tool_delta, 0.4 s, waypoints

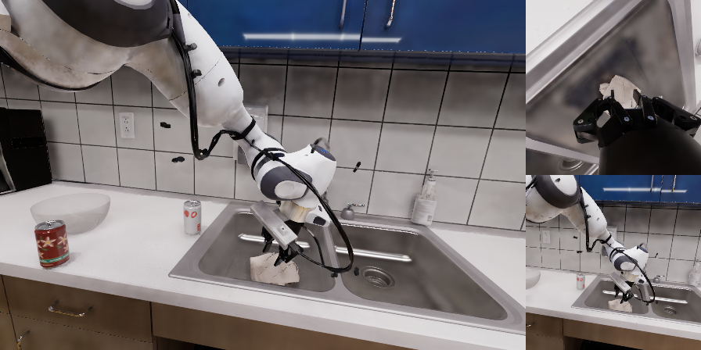R 51 381 606, -26 93 25, -63 -36 68, 48. Camera 384, 1 23 97, 100 -6 0

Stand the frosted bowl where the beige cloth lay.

R634626490509494519501
